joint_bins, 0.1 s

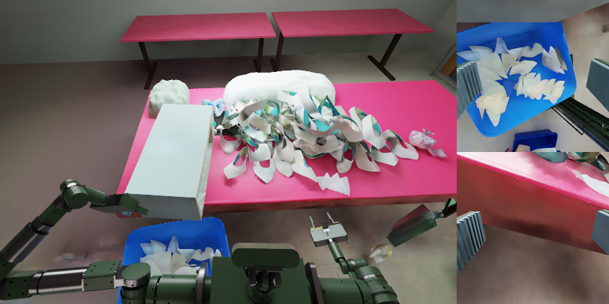R joints 71 -67 -82 -129 14 40 -7, 396 -398 11, 94 2 -34, 13 -94 31, 86. L joints -137 10 109 -130 -127 86 -34, 279 474 300, 14 -38 -91, -11 -92 37, 86. Camera -101 76 1132, 65 2 -76, 2 -100 -1

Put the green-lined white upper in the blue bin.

128 128 128 128 128 128 128 252 137 148 121 131 119 112 133 254
